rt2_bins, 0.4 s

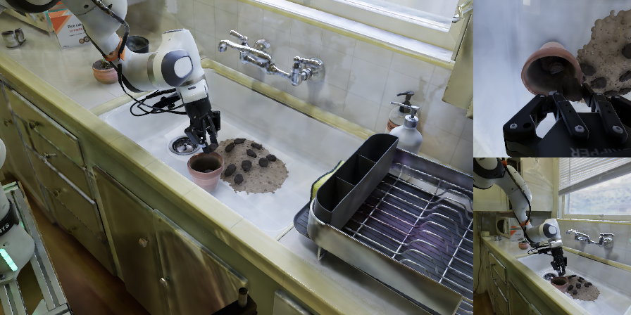R 590 44 132, 8 -32 -94, 93 36 -5, 33. Camera 91 -843 918, 43 64 -63, 83 -56 0

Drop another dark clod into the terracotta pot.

0 121 122 126 128 128 128 255
